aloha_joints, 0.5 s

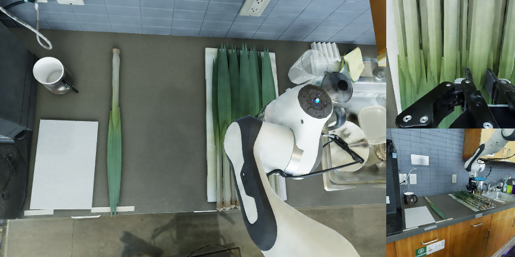R joints 14 17 -31 -115 11 128 -14, 570 -156 227, -1 1 -100, 16 99 1, 23. Camera 489 141 998, 15 -16 -97, -16 -98 14
[0.236, 0.303, -0.534, -2.005, 0.197, 2.228, -0.248, 0.26]

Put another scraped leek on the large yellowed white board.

[0.213, 0.328, -0.508, -1.969, 0.199, 2.228, -0.244, 0.01]
